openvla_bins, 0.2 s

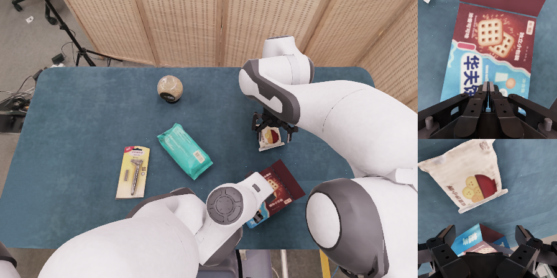R 223 2 814, 11 83 54, 96 5 -27, 85. L 125 201 745, 29 24 93, 61 70 -37, 1. Camera 837, 0 -36 -93

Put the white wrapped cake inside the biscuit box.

125 124 134 124 116 121 255 128 128 128 128 128 128 0
